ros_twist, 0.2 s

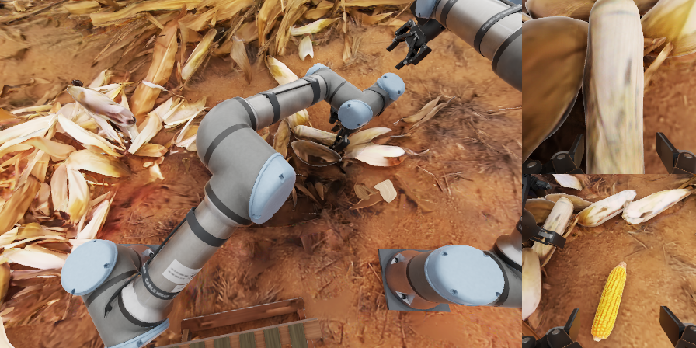R 701 -417 412, -7 52 -85, 99 13 0, 87. L 489 -231 229, 6 30 -95, 98 -20 0, 80. Camera -43 2 1047, 43 4 -90, 2 -100 -3

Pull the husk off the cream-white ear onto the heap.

right_twist: {linear: {x: 0.000, y: 0.000, z: 0.000}, angular: {x: 0.00, y: 0.00, z: 0.00}}
right_gripper: {position: 0.088}
left_twist: {linear: {x: 0.002, y: 0.008, z: -0.032}, angular: {x: 0.06, y: 0.01, z: 0.01}}
left_gripper: {position: 0.080}
